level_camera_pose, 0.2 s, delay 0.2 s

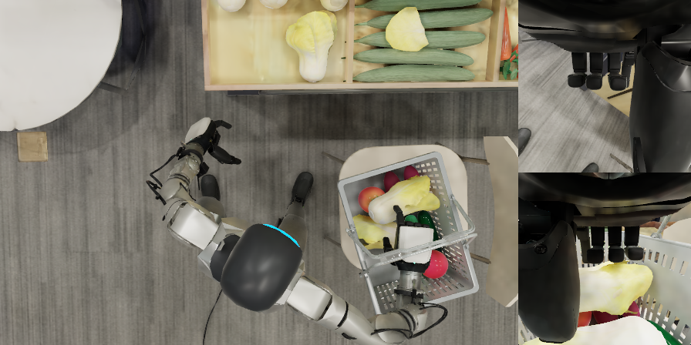R 320 1385 -237, -46 79 40, 17 -37 91, 88, tips -60 57 186, -64 159 191, -53 90 120, -71 98 115, -89 105 108. L -115 1577 -19, 79 61 -7, 26 -43 -86, 107, tips -27 -42 191, -29 -165 198, -30 -90 129, -51 -94 125, -70 -101 123. Camera 1731, -2 100 -7, 100 2 0
R580846191454579540517463591088t500500500i500500500m500500500r500500500l500500500 L471894245579561493526457414107t500500500i500500500m500500500r500500500l500500500

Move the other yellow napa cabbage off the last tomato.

R580846192454578542518462591096
